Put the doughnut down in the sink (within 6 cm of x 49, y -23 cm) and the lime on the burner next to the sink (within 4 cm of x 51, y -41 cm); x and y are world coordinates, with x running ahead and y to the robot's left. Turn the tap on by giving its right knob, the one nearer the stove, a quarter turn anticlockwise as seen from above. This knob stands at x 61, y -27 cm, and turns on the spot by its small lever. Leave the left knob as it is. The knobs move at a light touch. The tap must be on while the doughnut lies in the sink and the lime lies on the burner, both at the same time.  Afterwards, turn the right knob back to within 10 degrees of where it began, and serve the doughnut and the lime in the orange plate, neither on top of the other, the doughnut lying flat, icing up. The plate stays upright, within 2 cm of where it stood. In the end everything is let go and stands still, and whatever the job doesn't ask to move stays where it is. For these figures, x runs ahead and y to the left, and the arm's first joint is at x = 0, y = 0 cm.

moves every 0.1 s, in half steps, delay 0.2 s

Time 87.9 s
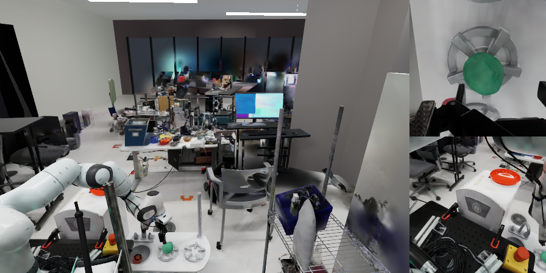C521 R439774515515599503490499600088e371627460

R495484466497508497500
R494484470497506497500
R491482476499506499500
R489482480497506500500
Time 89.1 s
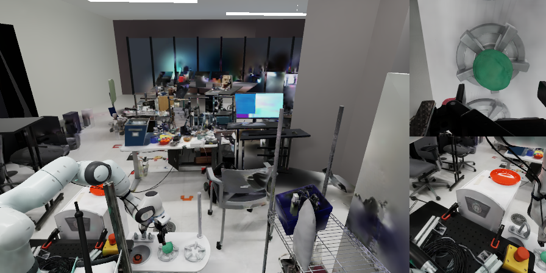C521 R439772512517599502494499600088e370624461

hold
R501504504
R501502504
R501502504
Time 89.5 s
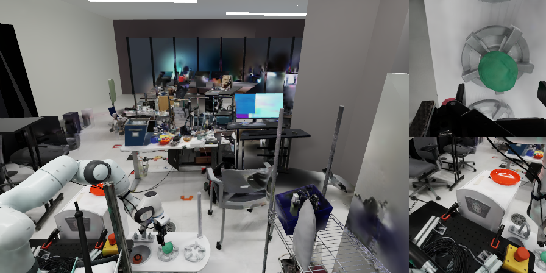C521 R439771510517599501495500600088e370623461

R501504504
R501504504
R501504504
R501504504
R501504504
R501504504
R501504504
R501504504
R501504504
R500504503
R501504501
R500504500
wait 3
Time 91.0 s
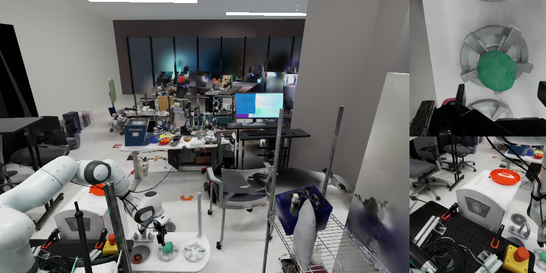C521 R439772510517599501495500600088e370623461

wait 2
R504520501
R507542504
R510560504
R513566504
R513562504
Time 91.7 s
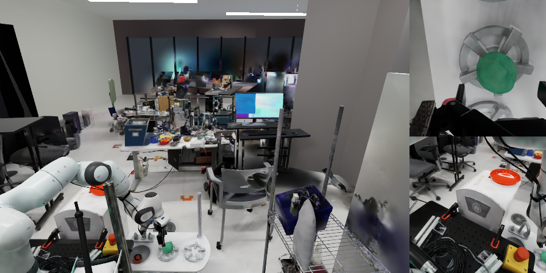C521 R439775511517598501494500600088e370627461

R511546506
R513536507
R510528507
R508524506
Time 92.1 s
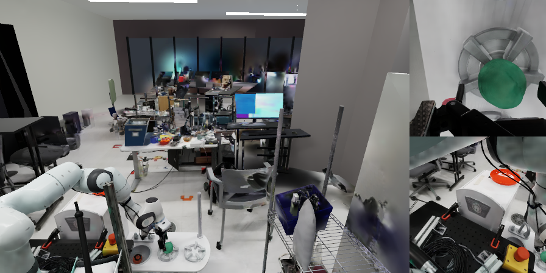C521 R440783510518598501493501600088e371634461

R507522504
R506522503
R506522503
R504522501
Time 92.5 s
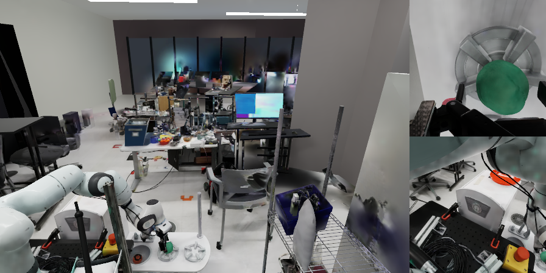C521 R441786511518598501493500600088e371638460

R503516500
R503512500
R500506500
hold
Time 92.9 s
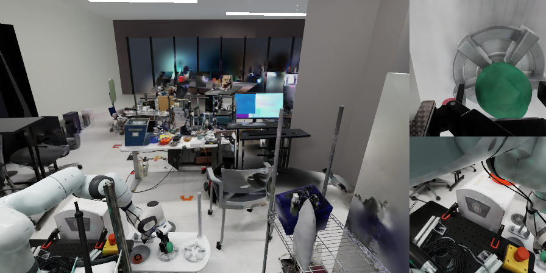C521 R441789511519598502493500600088e372641459

hold
R500502497499502504460
R500502497499502504460
R500500497499500501460
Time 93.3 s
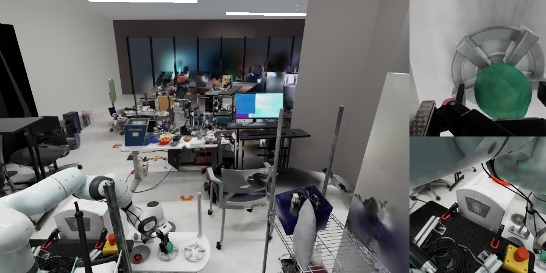C521 R442789511518598502494499600087e372642459

R501500499499500501460
R499500499500500500460
R497500500500500500460
R499500499500500500460
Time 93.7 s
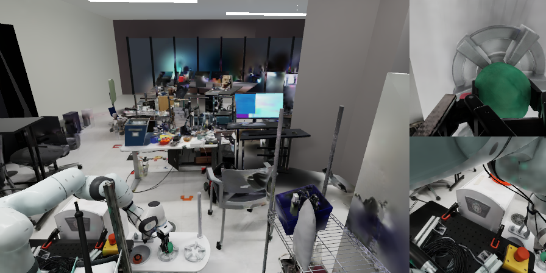C521 R442789511517599501495500600056e373642459

R499500499500500500460
R499500499500500500460
hold
hold
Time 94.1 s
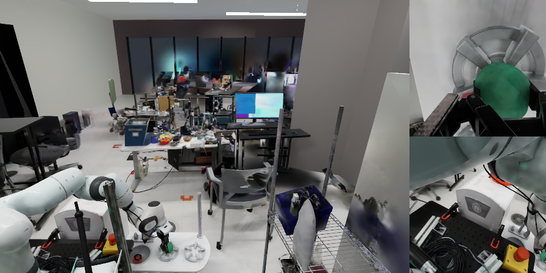C521 R442789511517599501495500600055e373641459

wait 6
R493464498
R487428498
R477382497
R468346495
R455324491
R459362484
R455362474496496499490
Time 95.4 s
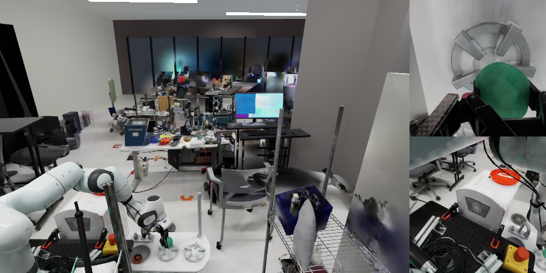C521 R441777513517599502496498600055e372631460

R454360464493496498490
R453346462494496497490
R447330465496496499490
R454368467
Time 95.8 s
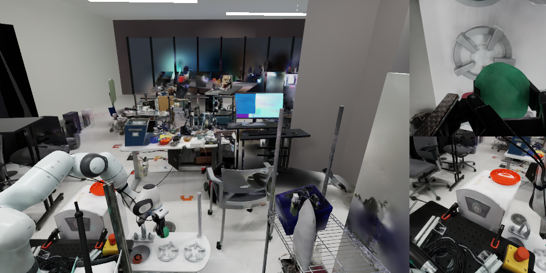C521 R436759514517599503496498600055e367612460

R450366465
R448364464
R443348466
R431338472
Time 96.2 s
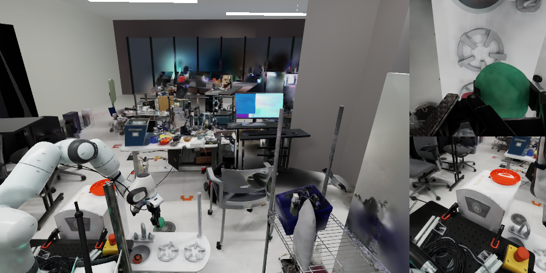C521 R430740514517598503494498600055e359595457

R420334477
R434378477
R425386480
R420388483
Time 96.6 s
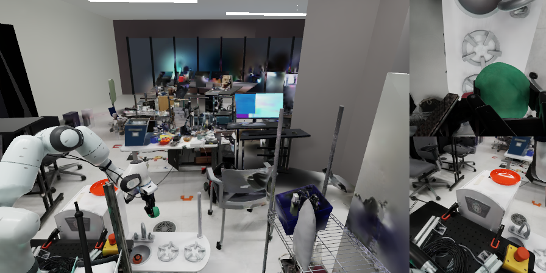C521 R423720513518598502493499600055e350580450

R404382492
R387376503
R385394508500496503490
R392412506500488506490
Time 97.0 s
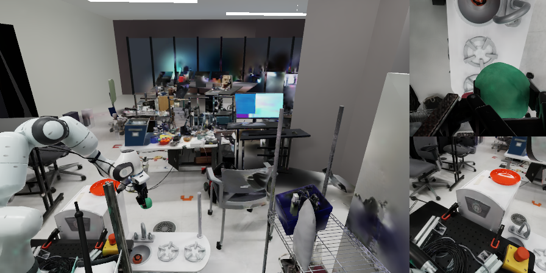C521 R412705514519598501493500600055e343570442

R404430504500484506490
R434450497499488504490
R435458502500488503490
R428462508500486503490
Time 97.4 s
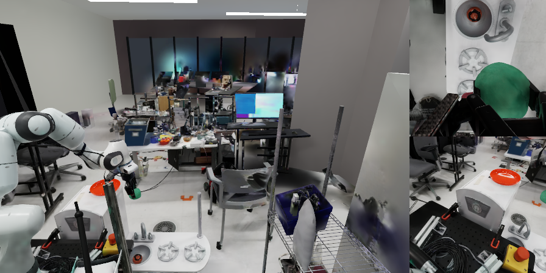C521 R397693518518598502487500599055e337562433

R416462514500482503490
R430468511500486503490
R425472514500486503490
R419476517499486504490
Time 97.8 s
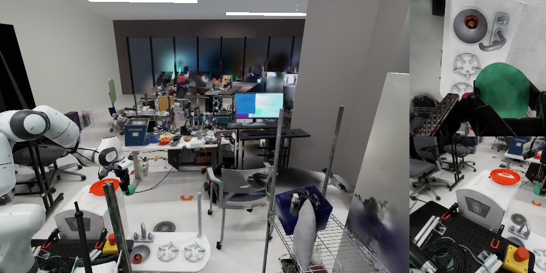C521 R387689521517598503479500598055e335560430

R409476524500484506490
R426478518500488506490
R425480523500488503490
R423482527500488503490
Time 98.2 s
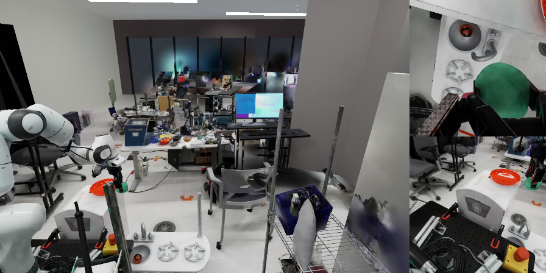C521 R376687525516599504471500596055e333559428

R413484534500486503490
R430484528499488501490
R430486531499488501490
R429488535499488501490
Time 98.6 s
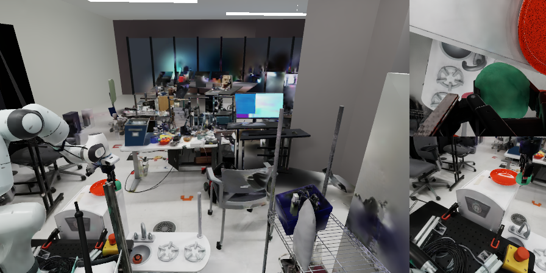C521 R365687528515599506464500593055e331559428

R419492542499486501490
R434494535499488501490
R431500538497488500490
R428506541497488500490
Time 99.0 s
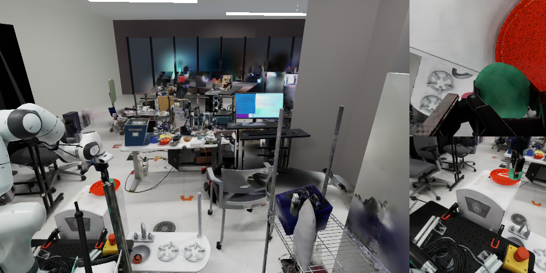C521 R354685532513599507458499591055e328559428

R417508546499486501490
R433506540499490501490
R441518537499490501490
R453526534497492503490
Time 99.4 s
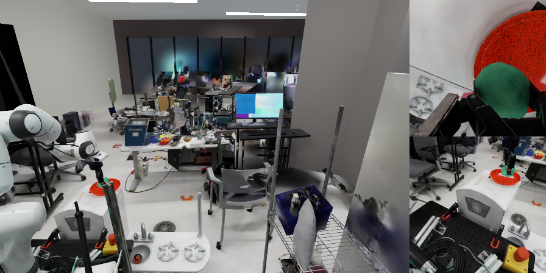C521 R342687537513599508450500587055e325561431

R457532533497494503490
R461532532499494504490
R465528530500492503490
R473518526501494504490
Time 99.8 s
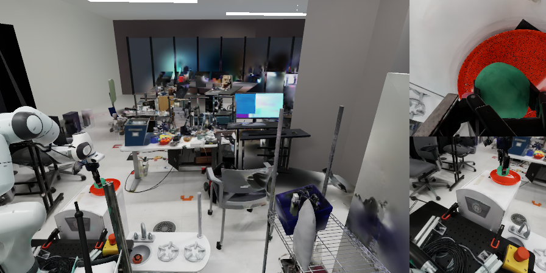C521 R337690540513599507448501585055e323564434

R480516525501494504490
R487514524503496503490
R490516524503496503490
R491518522504496504490
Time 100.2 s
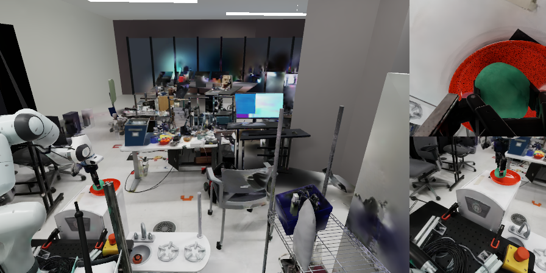C521 R334694541513599506447502585055e321566437

R490518521504496504490
R490516521503496506490
R491508520503496506490
R491504520504496504490
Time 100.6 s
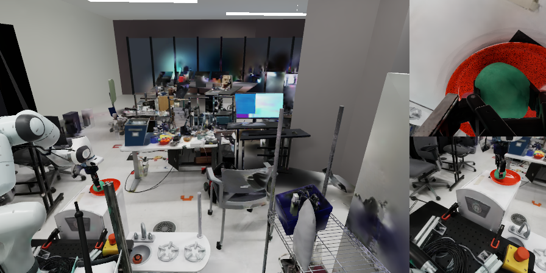C521 R334697541514599506446502584055e320567438

R493500521504496504490
R493500518504496504490
R493500518504496504490
R493500518503496506490
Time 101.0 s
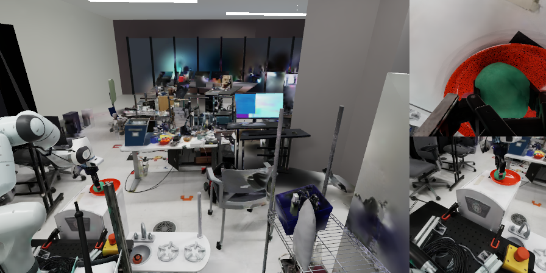C521 R334697542514599506446502584055e320568439

R494500514
R497500511
R498500507
hold
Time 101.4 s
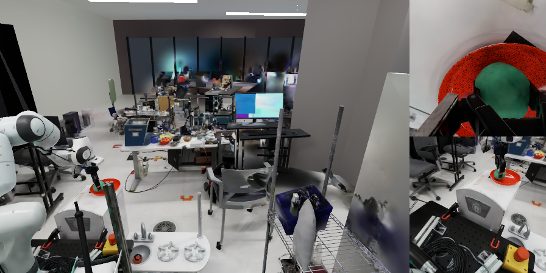C521 R333697544511599508445500584055e320568440

hold
hold
hold
hold
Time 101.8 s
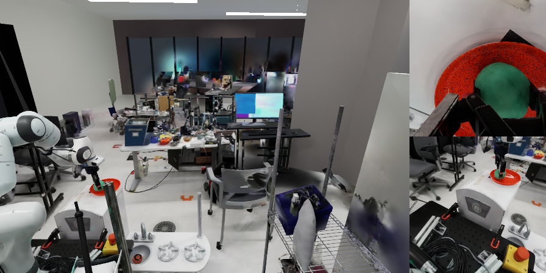C521 R333697544511599508445500583055e320569440

R500500497500502500530
R500500497500502500530
R500500497500500500530
R500500497500500500522
R500500497500500500514
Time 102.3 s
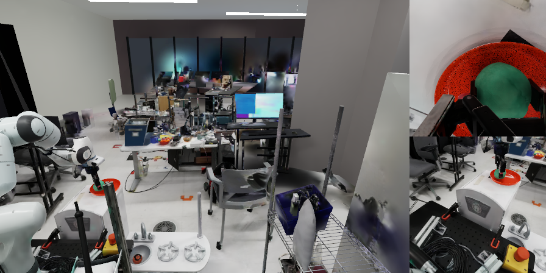C521 R333697544511599508445500583066e320569440

R500500497500500500505
hold
hold
hold
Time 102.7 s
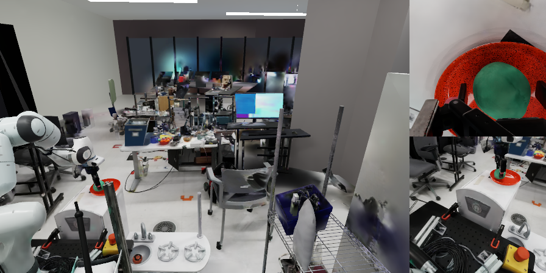C521 R333697544511599508445500583084e320568440

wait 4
R503466492
R505430485
R533404465500500500486
R565390440499500499486
R588414427497502497488
R594444418
R592472420
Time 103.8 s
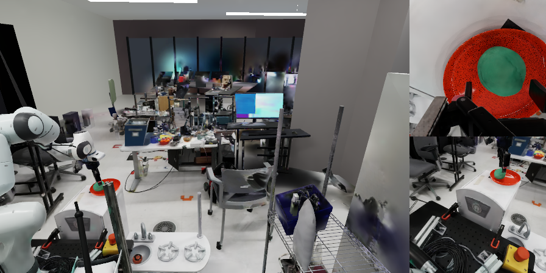C521 R337687543511599510445498584071e323564435

R565488438496498499500
R563494445
R566494450
R579494446
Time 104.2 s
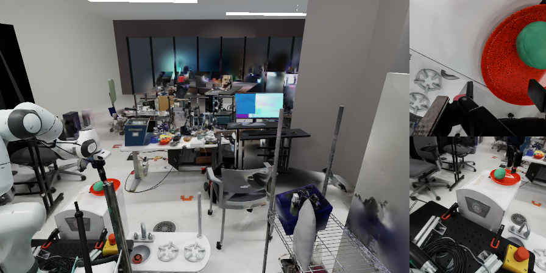C521 R350683534511599508447499585070e329559427

R565492457
R566490456
R569490453
R579492449
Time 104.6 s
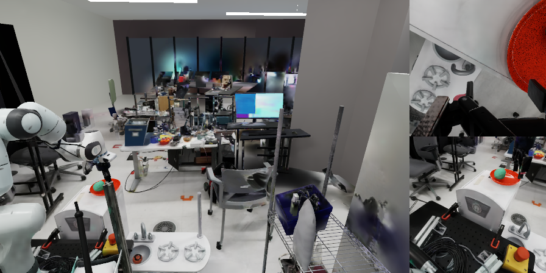C521 R361683527511599507447499585070e332557424

R563492459
R565498457
R566502456
R577508451
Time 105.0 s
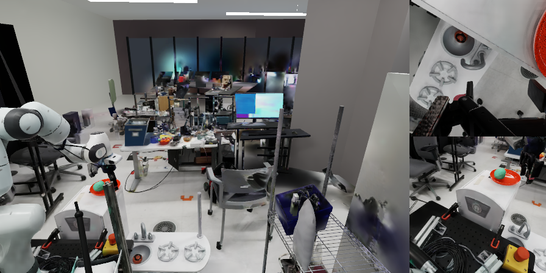C521 R371684522511599508447499585070e336556422

R562506460
R560516462
R556528463
R562540460
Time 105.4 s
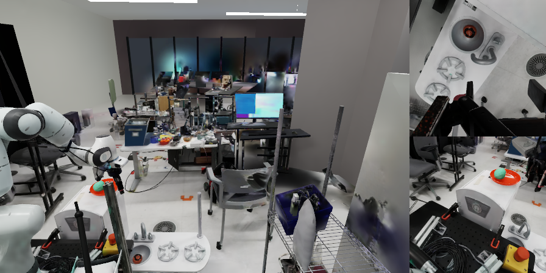C521 R380686517511599507447500585070e338555421

R550532471
R544548477498504507500
R539562482497508514500
R541578485495512518500
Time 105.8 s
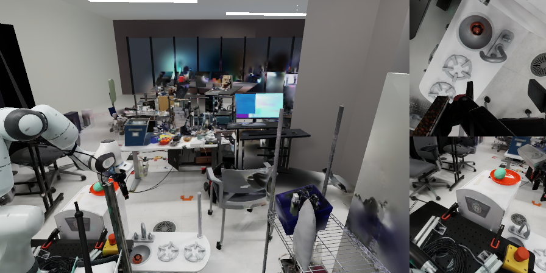C521 R388692510510599508447499585070e340557423

R537562495496510513500
R531568503496510513500
R521576510497510514500
R517588512497510517500
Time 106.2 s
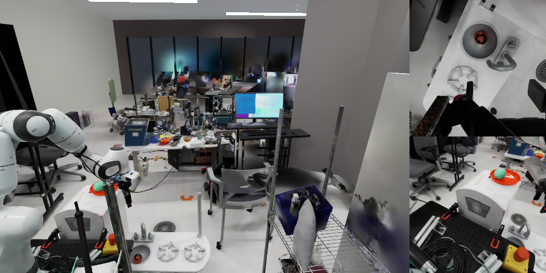C521 R392700506502600506452496588070e343560428

R515572513497508514500
R514576514497508514500
R508582517497508514500
R504592518497510517500
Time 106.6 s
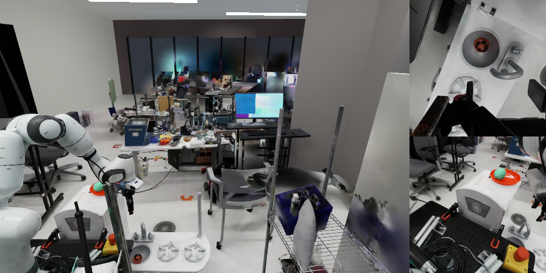C521 R394712505495600505458494591070e346565436

R505572517497506514500
R505578517497506514500
R504582518497508517500
R500592517497510520500
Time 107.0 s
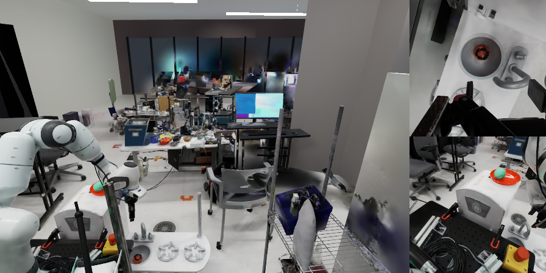C521 R394724505488599504464492593070e352573444

R502572517497508517500
R504578516497508517500
R502582517497508517500
R498592518497510520500
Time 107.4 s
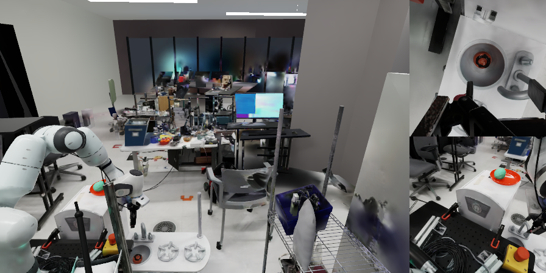C521 R394735505482598503469491595070e356580449

R500602517498508516500
R501606516500504511500
R501586516500502508500
R502586517
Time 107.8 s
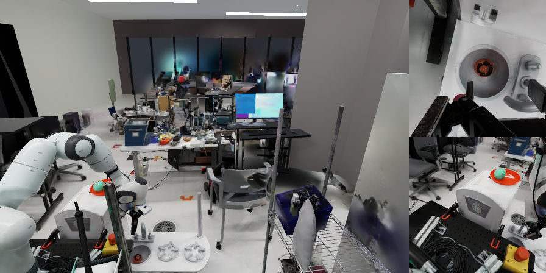C521 R393749505474597503475491596070e362591454

R505590520
R507576519
R508586517
R508592514
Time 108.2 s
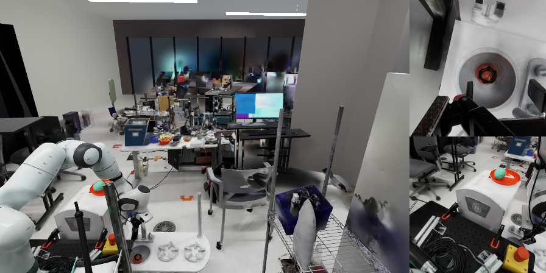C521 R392759505472596502476491597070e365599457

R510580516
R508588514
R507590516
R507580516
